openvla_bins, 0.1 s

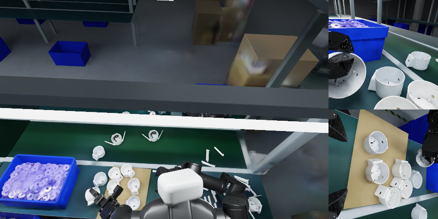R -69 504 1158, -68 50 54, -5 -76 64, 92. L -487 543 1147, -72 -18 67, 36 72 59, 9. Camera 1383, 2 -63 -77

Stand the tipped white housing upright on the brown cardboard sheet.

128 128 128 128 128 128 254 135 134 127 142 140 109 0
